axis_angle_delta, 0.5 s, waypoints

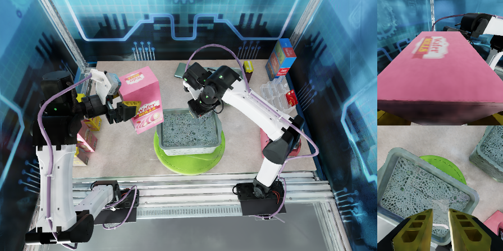R 264 -52 243, 22 15 -96, 51 -86 -2, 22. L 210 158 427, 46 -85 -27, -88 -48 0, 61. Camera -173 33 931, 48 -5 -87, -7 -100 2

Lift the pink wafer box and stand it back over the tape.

right position: 0.2 3.4 -3.4; rotation: -0.71 0.70 0.04 2.4; gripper: 0.0
left position: 0.1 0.1 -0.7; rotation: -0.46 0.52 -0.72 0.7; gripper: 5.0
